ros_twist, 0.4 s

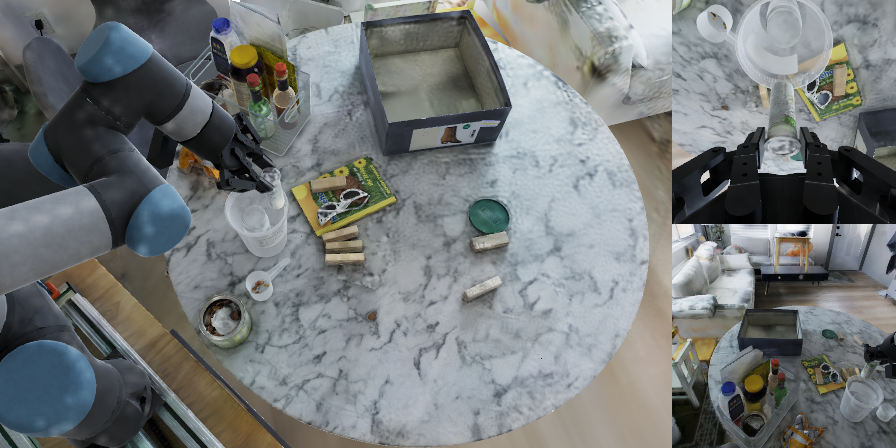R 426 4 250, 32 -39 -86, 78 63 0, 31. Camera 193 -356 885, 34 30 -89, 66 -75 0

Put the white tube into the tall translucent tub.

twist: {linear: {x: -0.002, y: 0.005, z: -0.023}, angular: {x: 0.00, y: 0.00, z: 0.00}}
gripper: {position: 0.000}
